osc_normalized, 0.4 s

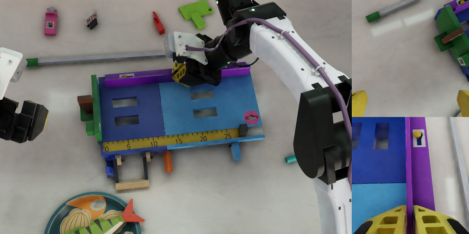R 449 -45 67, -5 72 -69, 99 10 3, 5. L 325 244 178, 46 -18 -87, -34 -94 1, 87. Camera 3 2 859, 40 -5 -91, -3 -100 4

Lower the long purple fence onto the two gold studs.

[-0.003, 0.003, -0.009, 0.010, 0.008, 0.014, 0.92, 0.000, 0.000, 0.000, 0.000, 0.000, 0.000, -0.89]
